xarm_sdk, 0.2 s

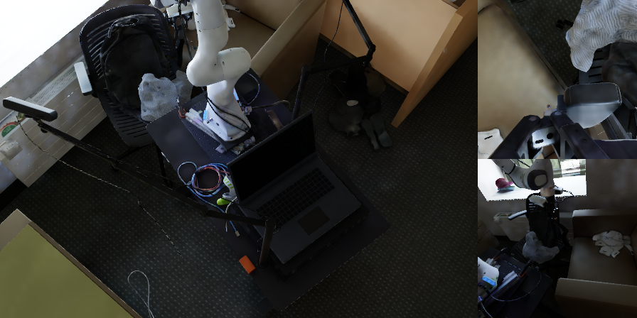R 500 -96 87, -13 2 -99, 26 96 -2, 52. Camera -975 583 1856, 37 -26 -90, -56 -83 1
arm.set_servo_cartesian([500.1, -96.5, 87.1, -179.0, -7.4, 164.7])
arm.set_gripper_position(500)

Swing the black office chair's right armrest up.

arm.set_servo_cartesian([535.8, -108.9, 110.0, -180.1, -19.9, 165.8])
arm.set_gripper_position(115)
